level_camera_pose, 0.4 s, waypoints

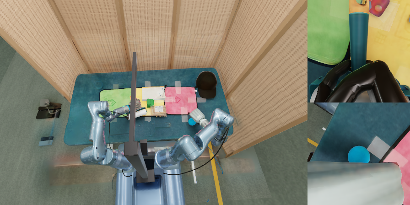R 314 1181 505, -3 100 1, -58 -3 81, 80, tips -16 85 128, -25 150 137, -35 86 99, -47 84 79, -64 80 72. L -167 1202 627, -21 97 10, 93 17 31, 21, tips 26 96 107, 50 120 128, 46 83 83, 57 81 65, 70 83 52. Camera 1265, 0 87 49, 100 0 0
R578795376497600501442497581080t500500500i500500500m500500500r500500500l500500500 L458800407479597510593517531021t500500500i500500500m500500500r500500500l500500500

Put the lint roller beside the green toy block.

R578795376497600501442497581087t500501500i500499500 L467805415481597516598518506004
